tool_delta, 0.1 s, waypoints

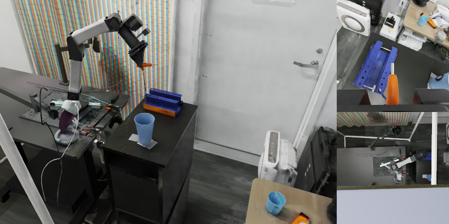R -132 617 1270, 62 74 -24, -5 -27 -96, 17. Camera 872, 1 58 81, 100 -2 0

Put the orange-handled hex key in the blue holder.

R494493516500499500483
